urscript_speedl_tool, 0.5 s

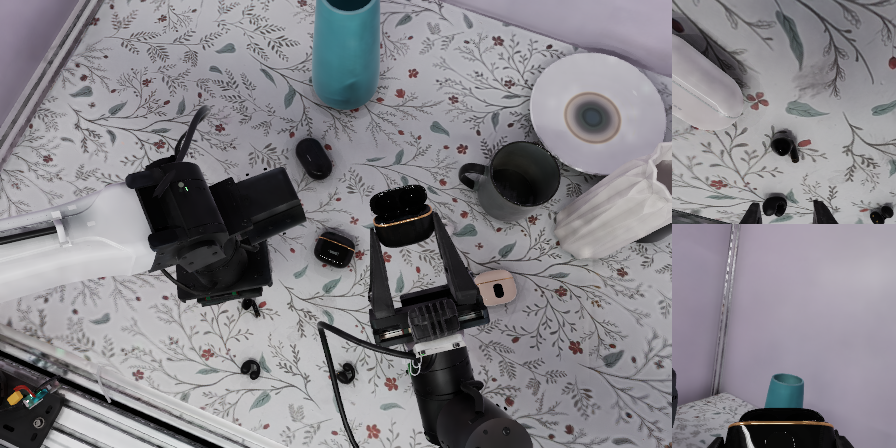R 66 489 129, -25 -34 91, 97 -14 21, 54. L -117 683 110, 6 99 -14, 98 -3 18, 26. Camera 757, 0 96 27, 100 0 0

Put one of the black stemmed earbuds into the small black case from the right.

speedl(in_tool([0.000, 0.000, 0.000, 0.00, 0.00, 0.00]), a=5) # right
rq_move(120) # right
speedl(in_tool([0.002, 0.000, 0.024, 0.00, 0.00, 0.00]), a=5) # left
rq_move(184) # left
